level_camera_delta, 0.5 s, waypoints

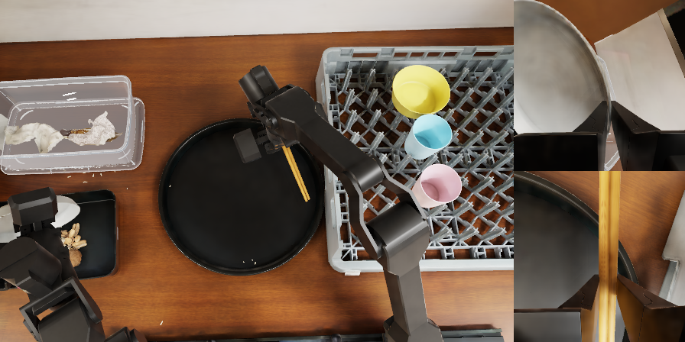R 52 829 405, 6 96 29, 93 -16 34, 11. L -388 691 208, -56 29 77, 21 -85 47, 2. Camera 905, 0 93 37, 100 0 0

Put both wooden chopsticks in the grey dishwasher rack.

R527444500489500517489 L505501489509499504498
